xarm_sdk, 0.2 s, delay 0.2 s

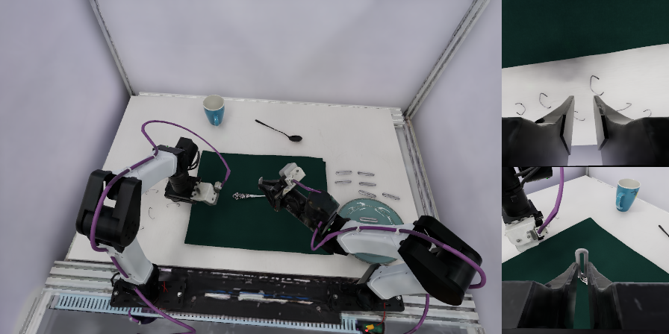R 270 -11 177, 69 73 -2, 73 -69 0, 12. L 297 261 43, 3 -2 -100, -98 21 -3, 24. Camera -162 28 930, 55 0 -84, 1 -100 1
right.set_servo_cartesian([270.3, -11.4, 177.3, 174.3, -88.6, 52.3])
right.set_gripper_position(121)
left.set_servo_cartesian([297.3, 261.2, 42.6, -178.1, -1.0, -102.3])
left.set_gripper_position(237)

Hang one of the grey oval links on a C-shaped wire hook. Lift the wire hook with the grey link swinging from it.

right.set_servo_cartesian([270.3, -11.4, 177.4, 174.2, -88.6, 52.5])
right.set_gripper_position(51)
left.set_servo_cartesian([289.1, 269.9, 28.0, -180.9, 0.1, -103.5])
left.set_gripper_position(240)
